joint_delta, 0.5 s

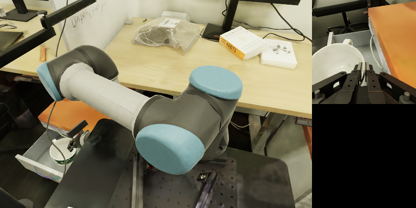R joints -120 7 102 -251 -83 -2, 561 -136 229, 74 -29 -61, -40 -92 -6, 7. Camera 82 366 1053, 10 -70 -71, -99 -14 0

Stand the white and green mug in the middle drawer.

R534506452579419561493
